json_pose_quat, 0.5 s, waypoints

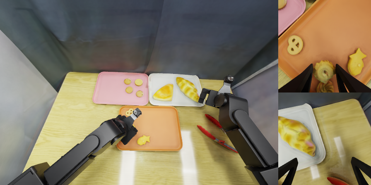R 487 -334 96, 55 -19 -81, -32 -95 0, 99. L 362 50 48, 33 -37 -87, -75 -66 -1, 42. Base. Camera 215 25 615, 50 -2 -86, 0 -100 2
{"right": {"position": [0.487, -0.334, 0.096], "rotation": [0.049, 0.939, -0.155, 0.302], "gripper": 0.099}, "left": {"position": [0.362, 0.050, 0.048], "rotation": [0.102, 0.881, -0.399, 0.234], "gripper": 0.042}, "base": [0.000, 0.000, 0.000]}

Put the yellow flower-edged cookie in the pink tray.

{"right": {"position": [0.487, -0.335, 0.095], "gripper": 0.100}, "left": {"position": [0.365, 0.051, 0.055], "rotation": [0.106, 0.880, -0.397, 0.241], "gripper": 0.037}}
